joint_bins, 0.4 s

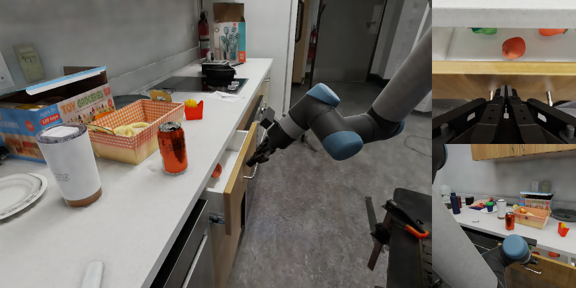R joints -217 -62 129 -182 -59 -48, 584 -114 -65, 60 19 -77, 30 -95 0, 1. Camera 293 496 359, 51 -72 -47, -83 -56 -4

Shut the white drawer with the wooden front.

139 141 111 119 128 143 0
